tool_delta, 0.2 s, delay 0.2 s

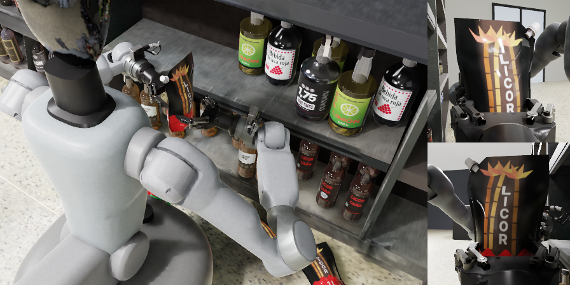R -103 849 947, -93 -12 35, 36 -2 93, 84. L -99 832 946, 66 0 -75, -75 0 -66, 82. Camera 1427, 0 73 68, 100 0 0

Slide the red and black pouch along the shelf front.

R500500500500500500459 L500500500500500500514
